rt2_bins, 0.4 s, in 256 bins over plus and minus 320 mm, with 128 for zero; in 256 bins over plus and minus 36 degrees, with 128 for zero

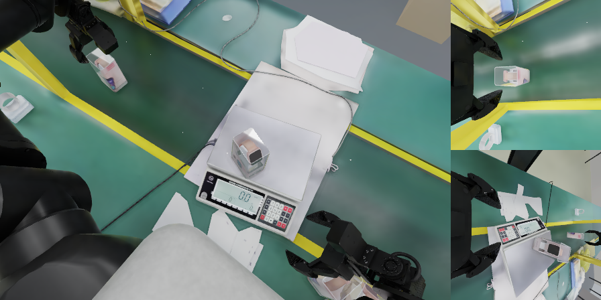R 325 -28 163, -18 60 -78, 96 28 0, 92. L 201 797 132, -4 21 -98, -98 -18 0, 84. Camera 154 34 884, 22 29 -93, 80 -61 0

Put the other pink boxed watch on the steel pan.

0 128 128 128 128 128 128 0 128 127 121 128 128 128 26
